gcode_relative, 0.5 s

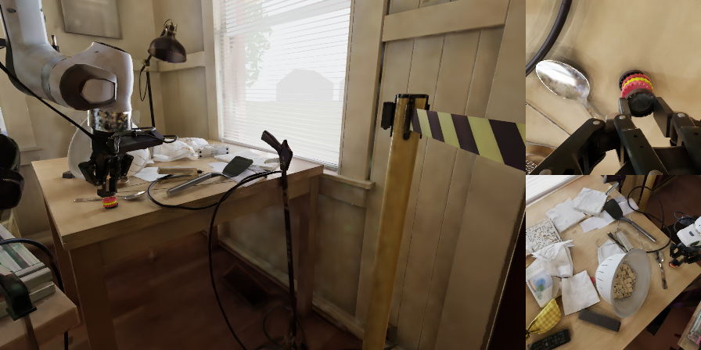R 291 12 47, -5 26 -97, -98 -21 -1, 30. Camera -25 -707 283, 78 56 -28, 58 -81 0

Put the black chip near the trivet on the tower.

G91 G1 X0.1 Y0.4 Z-0.5 A0.0 B0.0 C0.0 S15.0
